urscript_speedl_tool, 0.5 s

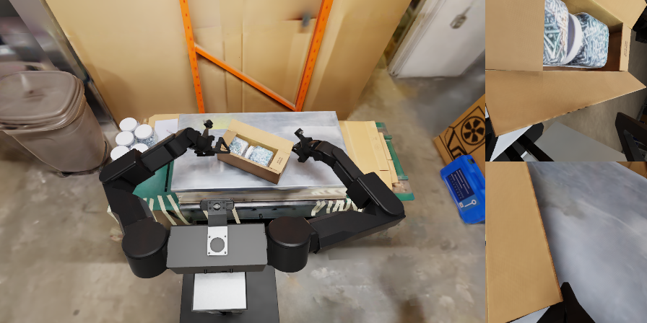R 240 993 669, -56 67 49, 67 1 75, 0. L -80 930 606, 71 70 4, 68 -67 -30, 100. Camera 1254, 1 86 52, 100 -2 0

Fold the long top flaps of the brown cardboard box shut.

speedl(in_tool([0.044, -0.080, -0.056, 0.01, -0.02, 0.00]), a=5) # right
rq_move(255) # right
speedl(in_tool([0.090, 0.017, 0.029, 0.00, 0.00, 0.00]), a=5) # left
rq_move(0) # left
